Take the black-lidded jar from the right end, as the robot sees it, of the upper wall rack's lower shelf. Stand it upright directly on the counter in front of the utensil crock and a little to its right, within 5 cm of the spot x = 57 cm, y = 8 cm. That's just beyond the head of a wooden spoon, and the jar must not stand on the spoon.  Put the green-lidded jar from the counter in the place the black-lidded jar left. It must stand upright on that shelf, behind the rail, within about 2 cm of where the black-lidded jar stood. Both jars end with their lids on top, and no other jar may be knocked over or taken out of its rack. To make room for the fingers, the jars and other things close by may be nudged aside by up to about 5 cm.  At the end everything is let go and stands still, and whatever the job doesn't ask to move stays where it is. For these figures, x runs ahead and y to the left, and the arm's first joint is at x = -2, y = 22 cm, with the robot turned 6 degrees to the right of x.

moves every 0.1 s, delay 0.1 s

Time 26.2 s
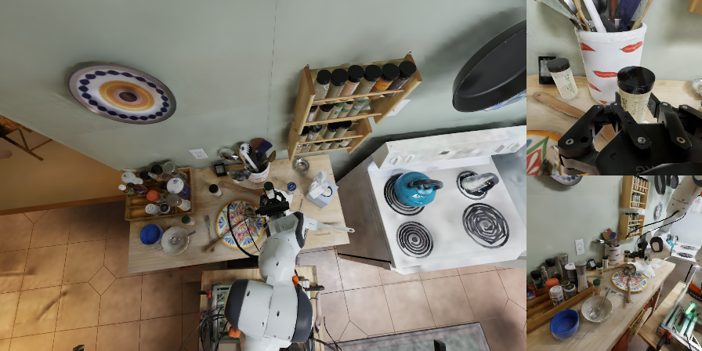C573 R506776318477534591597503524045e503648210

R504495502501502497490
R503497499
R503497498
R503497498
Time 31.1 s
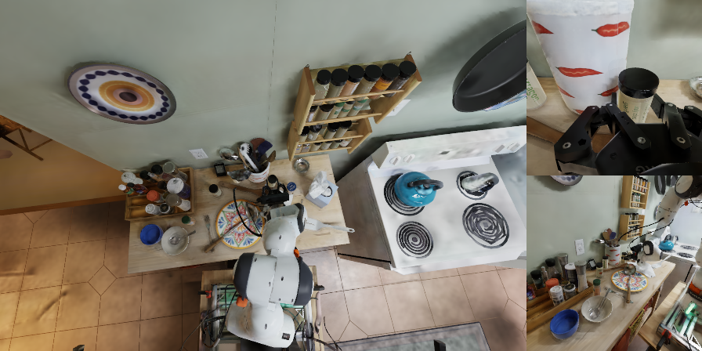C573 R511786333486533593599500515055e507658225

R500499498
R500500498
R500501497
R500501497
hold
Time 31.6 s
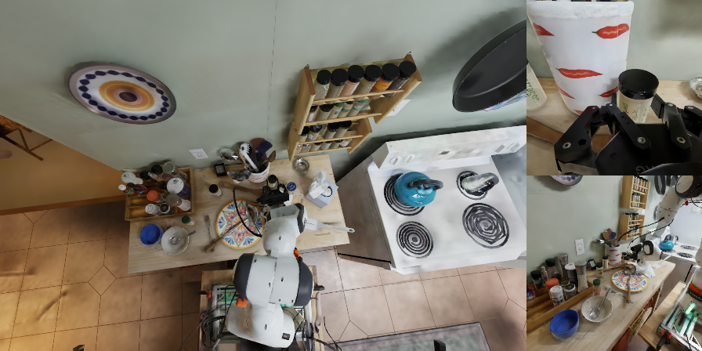C573 R511786333486533593599500515055e507657225

hold
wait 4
R500498495
R501496490
R503489475
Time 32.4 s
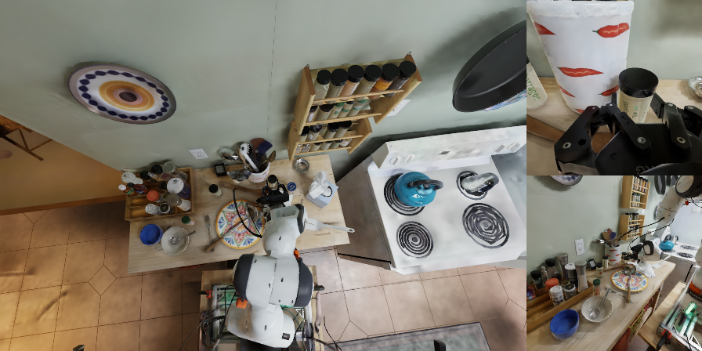C573 R511786331486533593599500515055e506656224

R505482462
R494475450500493500500
R482469442501487500500
R459470448500475501500
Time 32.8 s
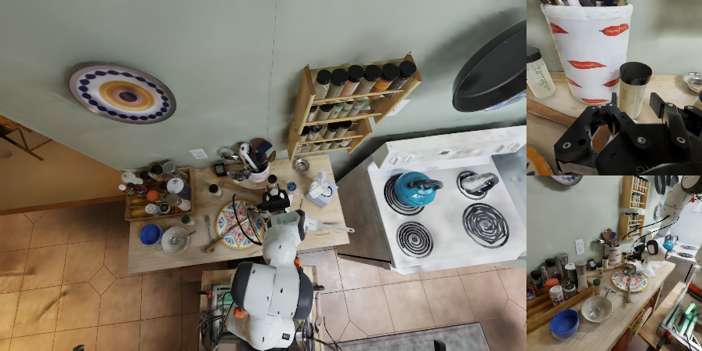C573 R511783322484535592598499518055e506653218

R440472457500467501500
R427476465499461500500
R423480471499459500500
R420483473498458499500
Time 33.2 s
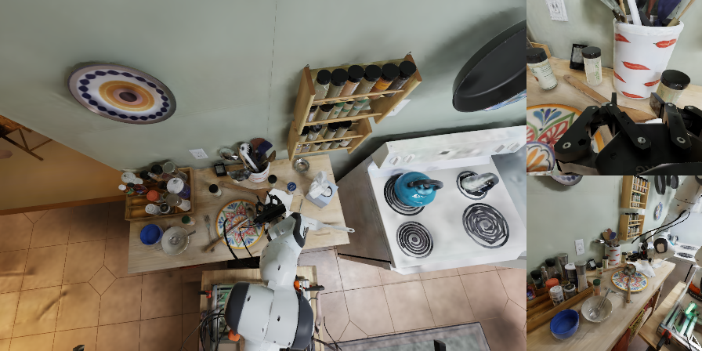C573 R495776309455536582587499549055e503647207

R418485473498457499500
R418486474498457498500
R419486476498457498500
R420486478498457498500
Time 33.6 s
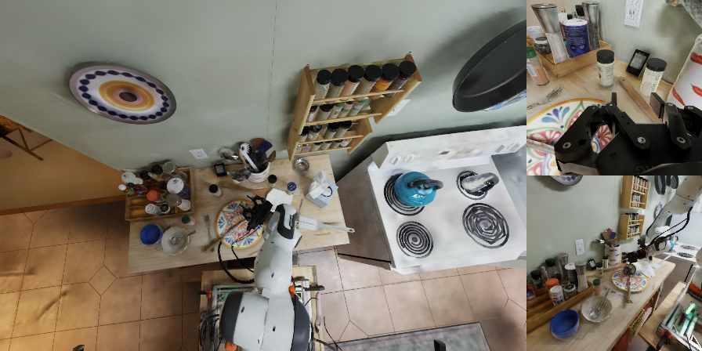C573 R467771298422538549553498585055e500646204

R421487479498457497500
R422488479498456497500
R423490480497456497500
R423494481497457497500
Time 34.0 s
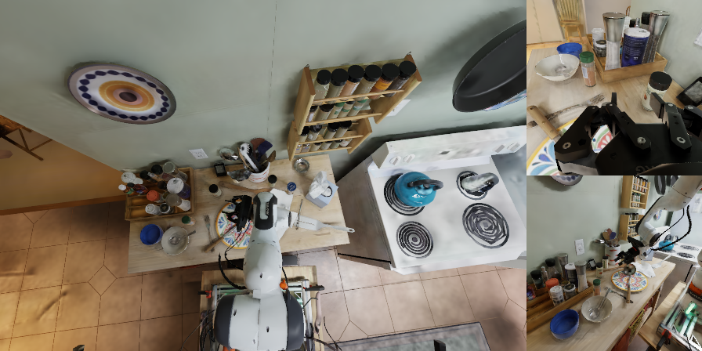C573 R447766289410541516516497599055e497646205

R424497482497458497500
R433509486497468498500
R442520490497478499500
R459524495497487500500
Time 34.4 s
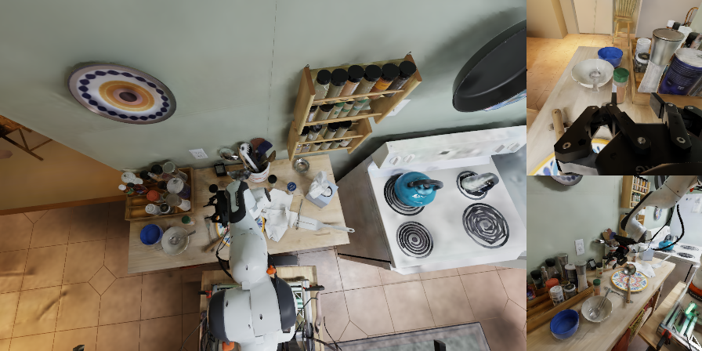C573 R425763282413545481478498597055e494649210

R473525499497493501500
R487519505498497500500
R494513508
R497508509
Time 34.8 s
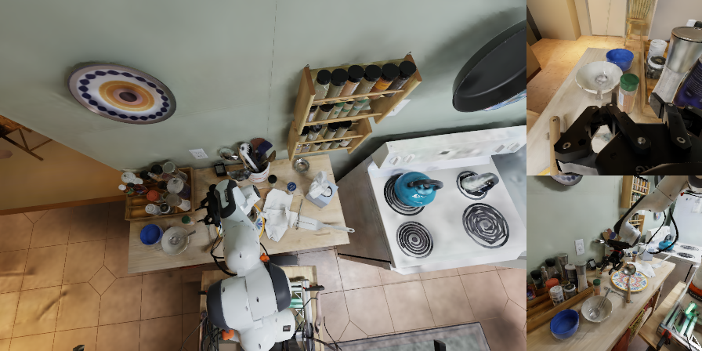C573 R416768278414543473470501596055e491652216

R497506509
R497505508
R497506506
R498505504
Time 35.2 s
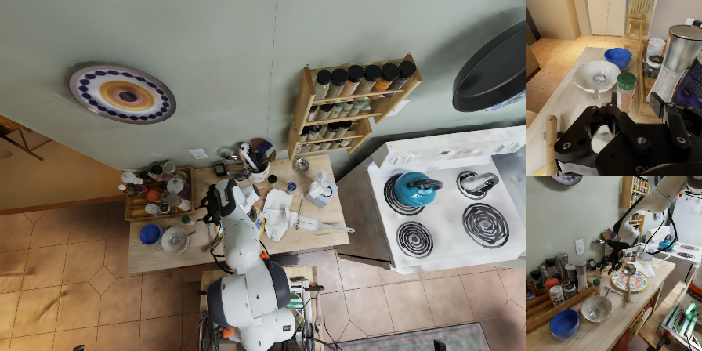C573 R416769280414543473470501596055e491653218

R499504502
R501502501
hold
R502499499
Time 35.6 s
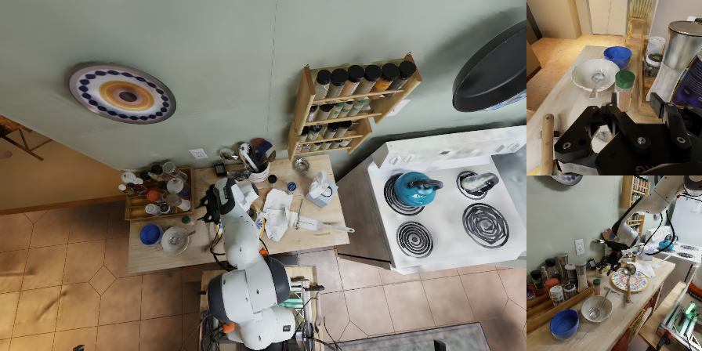C573 R415771281414544472469501595055e491654220

R501498499
R501498498
R500498498
R500498498
R500498498
R501498498
R501498499
R496502496
R491505494
R480514488
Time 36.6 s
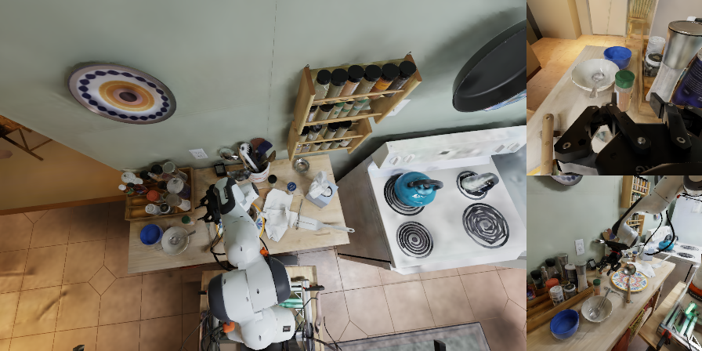C573 R415770280414543472469501595055e491654220

R469523484
R462530484
R458534485
R465531490
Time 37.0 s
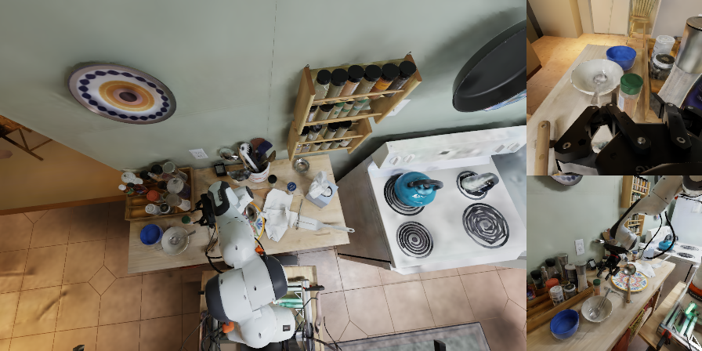C573 R408775276415544471468500595055e489655221

R472526495
R483517501
R489510506
R493507507
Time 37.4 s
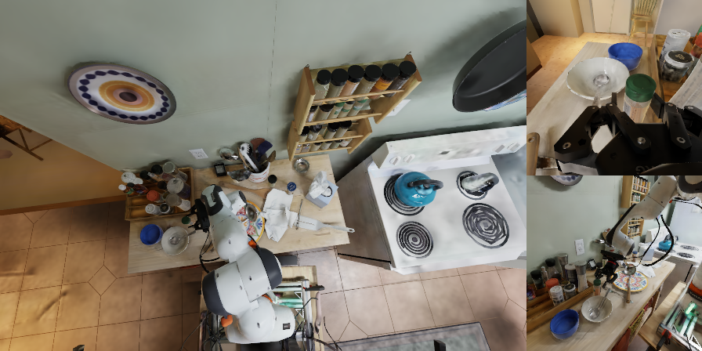C573 R401781272415544470467501595055e486657224

R494505507
R494505506
R494505506
R494505504
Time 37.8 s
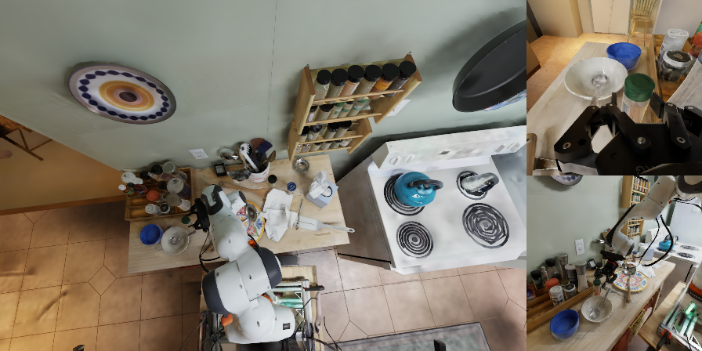C573 R401781273415544472469501595055e486658225

R496505503
R498503502500500500460
R500501501501500500460
R501500501501500500460
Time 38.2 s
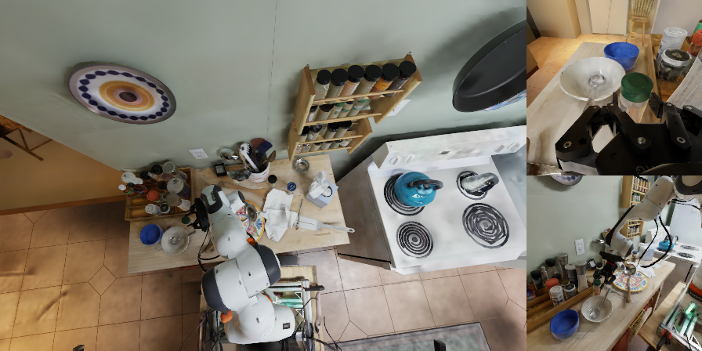C573 R399783274414543472469501595047e486659226

R502499500500500500460
R502499500500500500460
R502499499500500500460
R502499499
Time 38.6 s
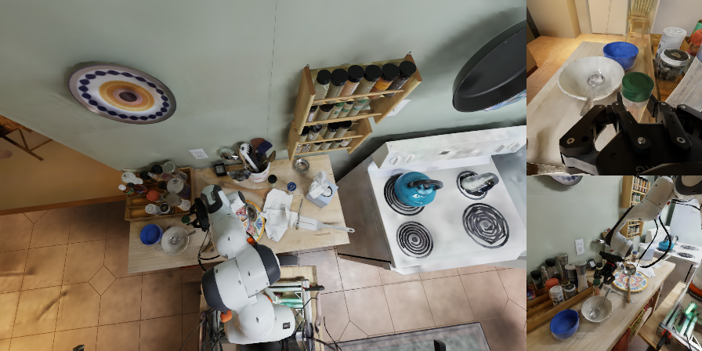C573 R399783274414543472469500595041e485659227

R501499499
R501499499
R501499499
R501499499
R501499499
R501499499
R501499499
R501499498
R500499498
R500499498
R500499498
R500499498
R500499498
R500499498
R500499498
R500499498
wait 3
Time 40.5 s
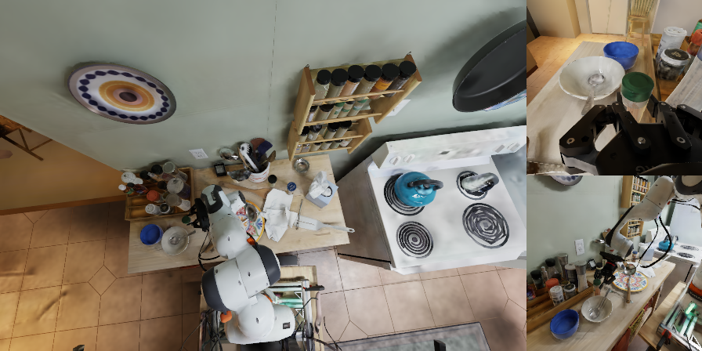C573 R400783274414544472469500595041e485659226

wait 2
R502493501
R504488502
R511472504
R518457506
R534445508499504500490
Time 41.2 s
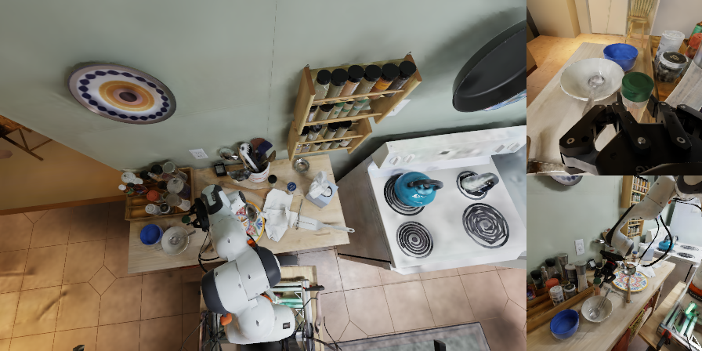C573 R400780274414543473469499595041e486657224

R548438508498508500490
R564438507498513501490
R575441505498517501490
R581444503497520502490
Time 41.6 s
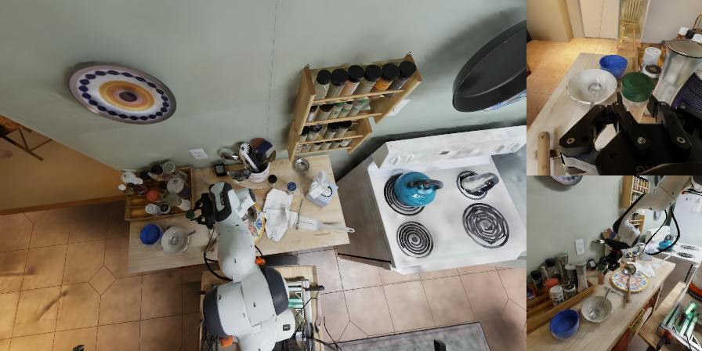C573 R415761280411541482479497598041e491649209

R581445502497521502490
R579445503497521503490
R577445504498521503490
R577446507498521503490
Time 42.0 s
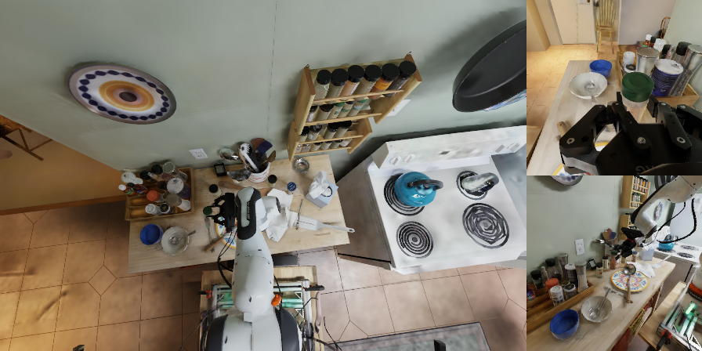C573 R440746283407538502501497600041e495643191

R577447508498521502490
R577447511498521502490
R577448513498521502490
R576448516498520503490
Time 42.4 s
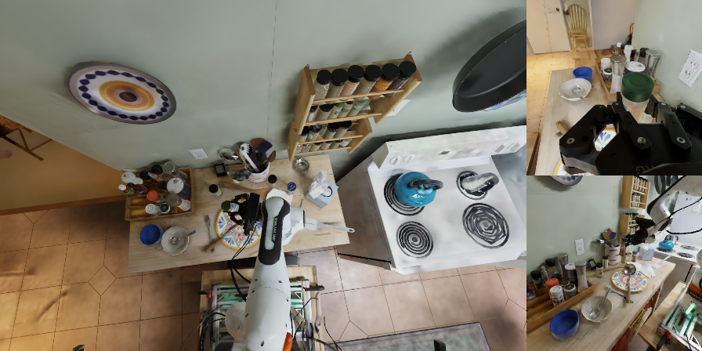C573 R460732286409535520521497598041e496642177

R576449518498520503490
R576450522498520503490
R577450526498520502490
R577450529498520502490
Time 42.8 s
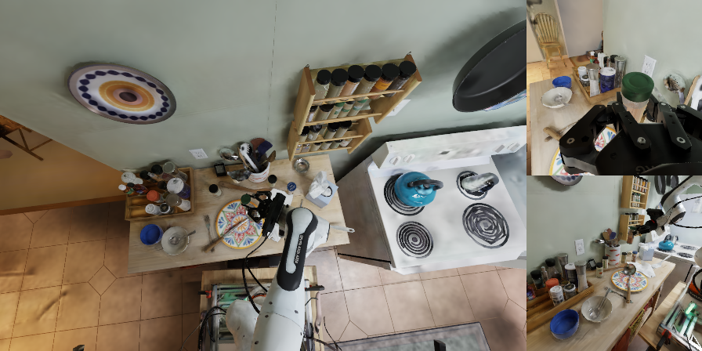C573 R482717292414531541542496591041e495642167

R578450531498520502490
R579451534499520502490
R581451536499521502490
R582451538499522503490
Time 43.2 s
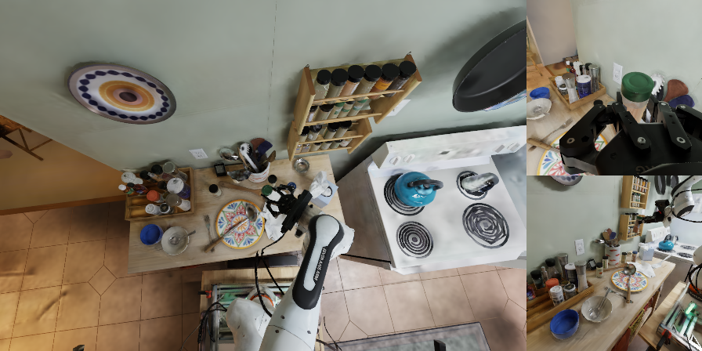C573 R503702298423528557558496581041e495643165

R583451540499523503490
R584452542499523504490
R585454543499522504490
R586454543499522504490
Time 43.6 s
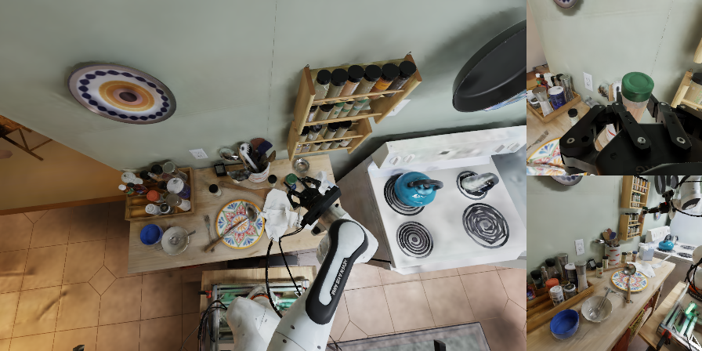C573 R528684307438523575576496564041e496643166

R587455544499522504490
R588455545499522504490
R588454545499522504490
R588454545500522504490
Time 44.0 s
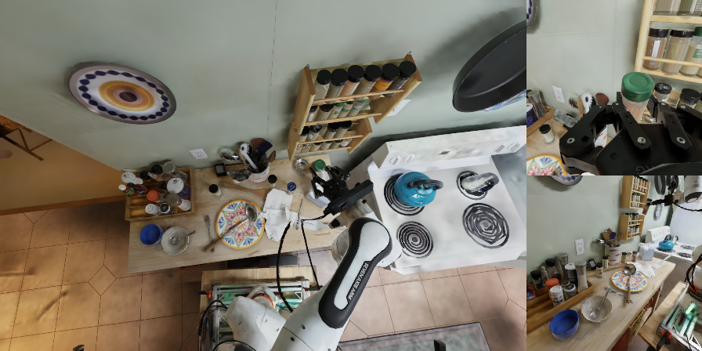C573 R547672314452521585587497549041e498642171

R588454545500522504490
R589454545500522504490
R590454545500522504490
R589456548502522505490
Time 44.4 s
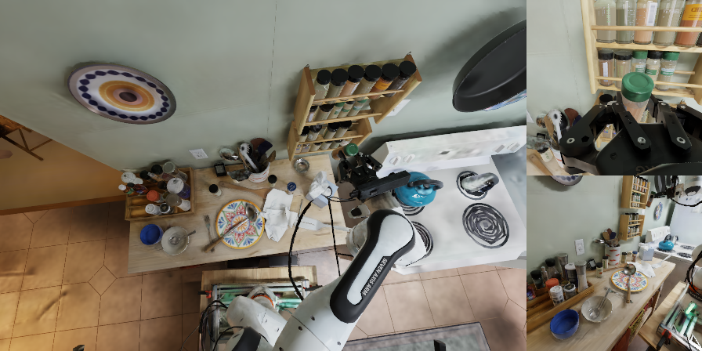C573 R570657323471518594596499529041e503642179

R587459552503522506490
R576474558506520507490
R566486562509517507490
R550498556508513506490
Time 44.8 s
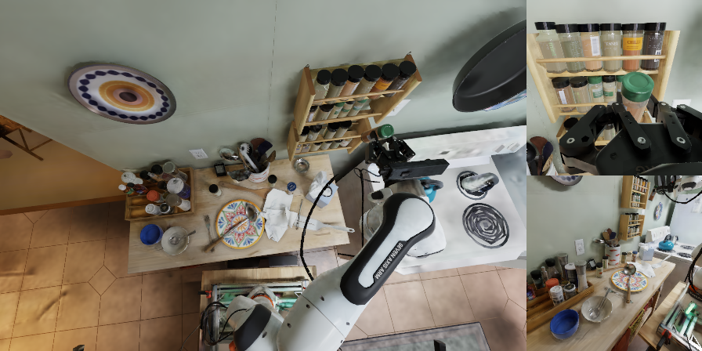C573 R590644333490512599599503510041e508643190

R537504549506510504490
R525503535503506502490
R517500524502504500490
R513498516501503500490
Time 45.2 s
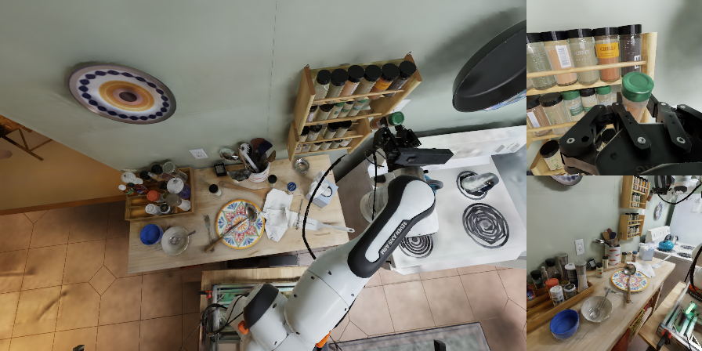C573 R599645343497506600600508502041e513646200

R511498512501503500490
R511500511501503500490
R510502511
R509504511
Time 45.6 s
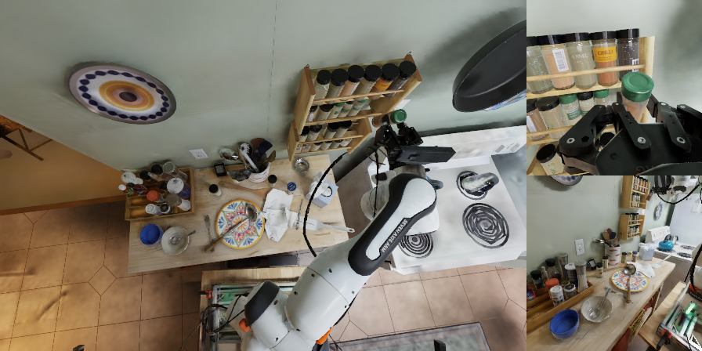C573 R600644344498505600600508501041e514647202

R506504509
R505502505
R503499501
R501497498
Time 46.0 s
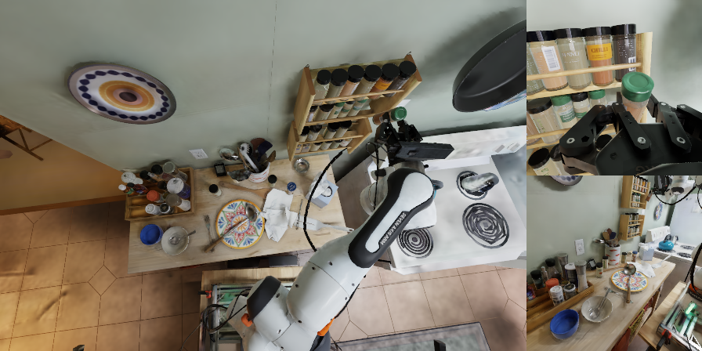C573 R601645347500505600600508500041e515648204

R499497497
R498499498
R497500498
R497501498
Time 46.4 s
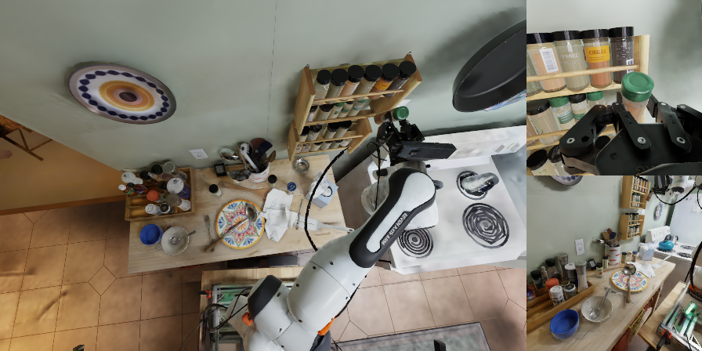C573 R602645347500505600600508499041e515648204

R497501498
R498501498
R498501498
R498501498
R497501502502500501490
R496501507505501502490
R495502516509503503490
R495504523512505503490
R497509528511506503490
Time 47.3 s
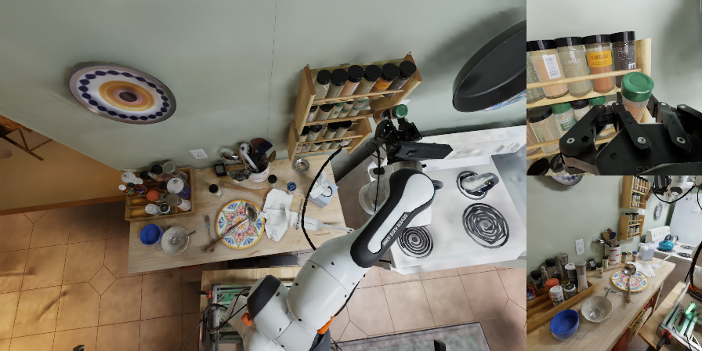C573 R601643349501497600599511499041e515648205

R498513530509506503490
R500518527505506503490
R502519524503506502490
R503519522501505501490
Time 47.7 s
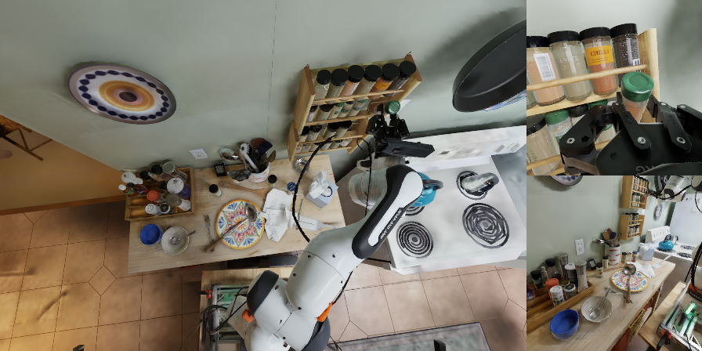C573 R599647356507488599598517495041e515650208

R503518521500505501490
R503519521498504500490
R502520521497504500490
R502518520495504499490
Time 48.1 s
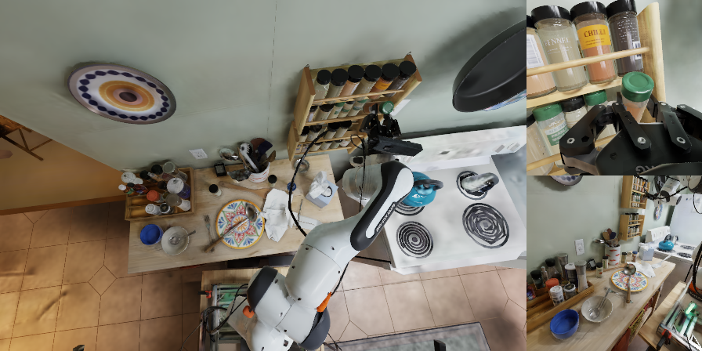C573 R598654361512489599598520491041e515651212

R503516518493504499490
R504511515491504498490
R504508513490502498490
R505505511489501498490
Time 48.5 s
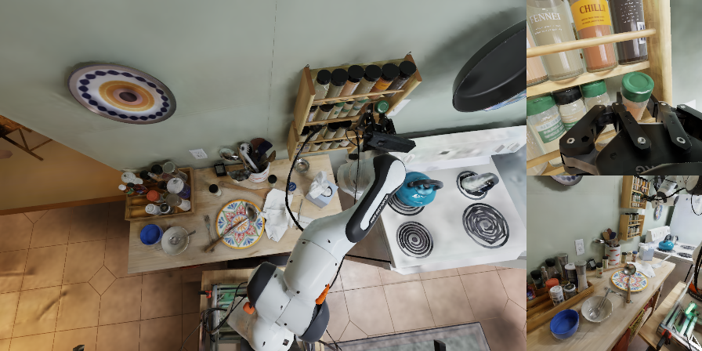C573 R597658364515495599597518486041e515652214

R505503510489501498490
R505503509488501498490
R505503509488501498490
R506503509488501498490
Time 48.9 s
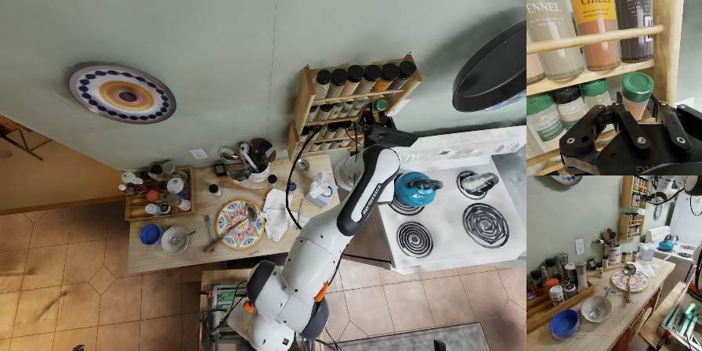C573 R597658365514504599598515486041e515653215

R506502508488502498490
R507502508488502498490
R507502508488502498490
R507502508488502498490
